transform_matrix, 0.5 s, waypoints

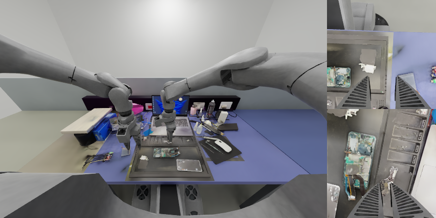R 226 -16 46, -3 -5 -100, 97 24 -4, 20. L 117 201 101, -1 0 -100, -4 100 0, 56. Base. Camera -237 26 573, 86 0 -51, 0 -100 0
right matrix: -0.240 0.970 -0.032 0.226 0.970 0.238 -0.051 -0.016 -0.042 -0.043 -0.998 0.046; gripper: 0.020
left matrix: -0.999 -0.038 -0.010 0.117 -0.038 0.999 -0.003 0.201 0.010 -0.003 -1.000 0.101; gripper: 0.056
base: 0.000 0.000 0.000

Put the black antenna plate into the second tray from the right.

right matrix: -0.239 0.970 -0.048 0.233 0.971 0.237 -0.043 -0.062 -0.030 -0.057 -0.998 0.039; gripper: 0.018
left gripper: 0.057
